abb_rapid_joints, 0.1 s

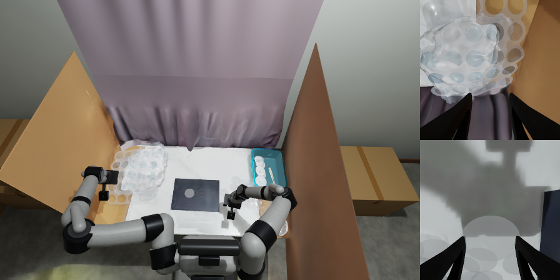R joints -69 33 -110 -85 -38 -14 -34, 329 -144 43, 1 1 -100, 18 98 1, 53. L joints -16 116 -17 -111 -83 -46 6, 376 497 308, 34 8 -94, -2 100 8, 40. Camera -103 13 1387, 56 -2 -83, 0 -100 2
T_ROB_R: MoveAbsJ [-69.1,32.6,-110.0,-84.6,-38.3,-13.8,-33.8], vmax, fine, tool0;
T_ROB_R: g_MoveTo 53.0;
T_ROB_L: MoveAbsJ [-16.3,115.5,-17.3,-111.4,-82.6,-45.9,6.1], vmax, fine, tool0;
T_ROB_L: g_MoveTo 40.2;

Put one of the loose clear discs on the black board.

T_ROB_R: MoveAbsJ [-68.9,32.3,-109.9,-84.3,-37.7,-14.1,-34.9], vmax, fine, tool0;
T_ROB_R: g_MoveTo 43.4;
